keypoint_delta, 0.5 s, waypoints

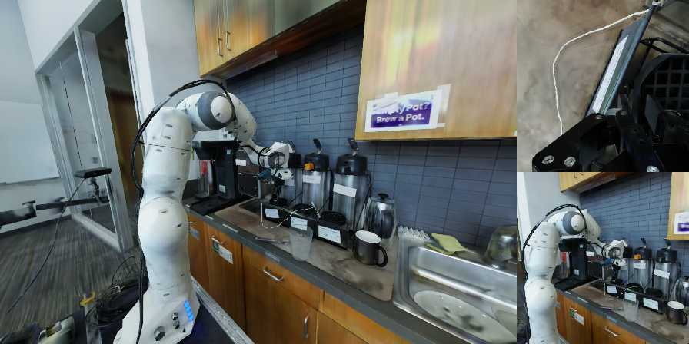R 94 350 894, -8 99 13, 34 -10 94, 23. Camera 625, 0 19 98, 100 2 0

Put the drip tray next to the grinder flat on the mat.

R504504505497501494500500503
